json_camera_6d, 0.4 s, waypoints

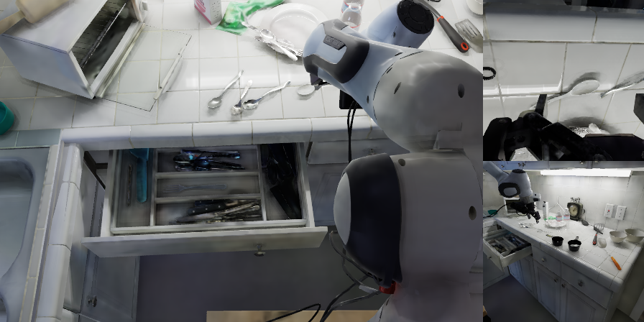R 221 -179 1020, -18 16 97, -98 5 -19, 85. Camera 1165, -1 -46 -89
{"arm": {"position": [0.221, -0.179, 1.020], "rotation": [0.080, 0.986, -0.148, -0.980, 0.051, -0.191], "gripper": 0.085}}

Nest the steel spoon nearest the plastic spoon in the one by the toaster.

{"arm": {"position": [0.145, -0.208, 1.052], "rotation": [-0.356, 0.880, -0.314, -0.933, -0.352, 0.069], "gripper": 0.085}}
